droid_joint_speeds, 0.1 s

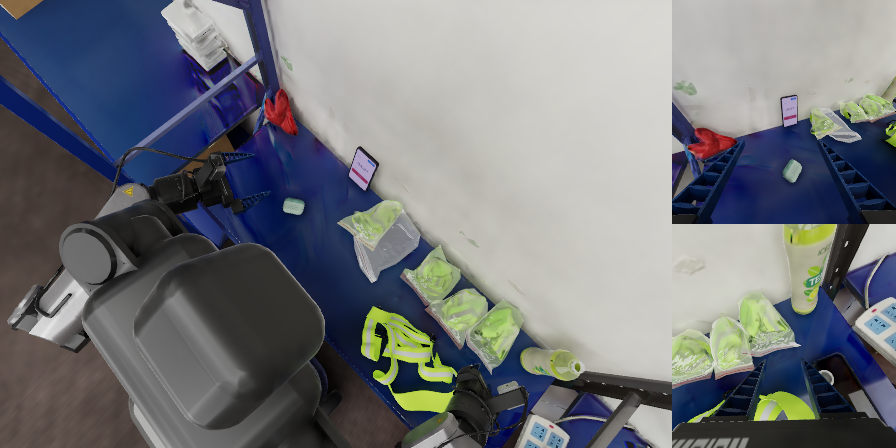R joints 12 -26 -21 -120 146 -65 99, 353 -402 101, 64 -4 -77, -24 -96 -16, 50. L joints 52 13 25 -134 -69 -42 -8, 246 308 227, 93 -27 -26, -28 -96 0, 101. Camera 144 -105 1104, 18 21 -96, 76 -65 0

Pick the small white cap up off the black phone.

[-0.10, 0.01, -0.01, -0.01, 0.47, -0.53, 0.41, 0.50, 0.00, 0.00, 0.00, 0.00, 0.00, 0.00, 0.00, 0.00]
